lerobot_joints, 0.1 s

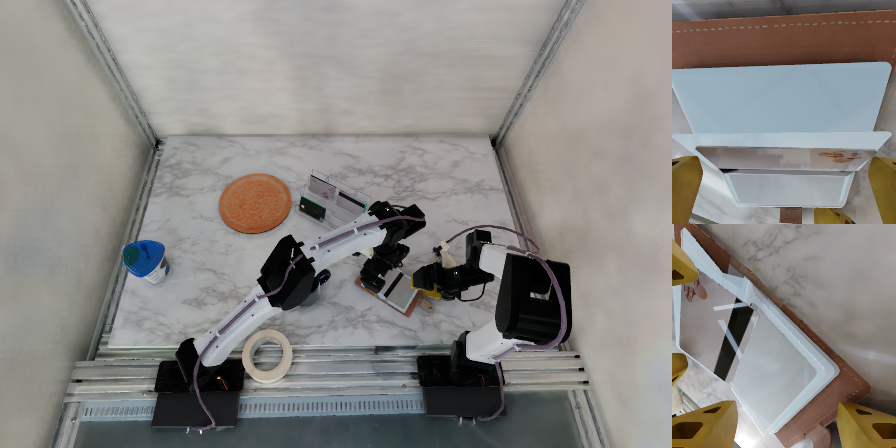R joints -10 89 34 -40 -41 -8, 206 -234 28, 7 65 -75, -8 -75 -66, 49. L joints -58 150 139 -77 10 -111, 240 -147 35, -14 -13 -98, 79 -61 -3, 84. Camera -160 16 970, 51 -3 -86, -2 -100 2
{"right_j1.pos": -10.3, "right_j2.pos": 88.6, "right_j3.pos": 34.1, "right_j4.pos": -40.4, "right_j5.pos": -41.3, "right_j6.pos": -8.2, "right_grip.pos": 53, "left_j1.pos": -57.8, "left_j2.pos": 149.7, "left_j3.pos": 139.1, "left_j4.pos": -76.5, "left_j5.pos": 10.2, "left_j6.pos": -111.0, "left_grip.pos": 91}

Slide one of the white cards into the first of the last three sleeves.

{"right_j1.pos": -10.1, "right_j2.pos": 89.0, "right_j3.pos": 34.0, "right_j4.pos": -40.3, "right_j5.pos": -41.3, "right_j6.pos": -8.9, "right_grip.pos": 54, "left_j1.pos": -57.7, "left_j2.pos": 147.6, "left_j3.pos": 134.2, "left_j4.pos": -72.0, "left_j5.pos": 12.4, "left_j6.pos": -111.5, "left_grip.pos": 85}
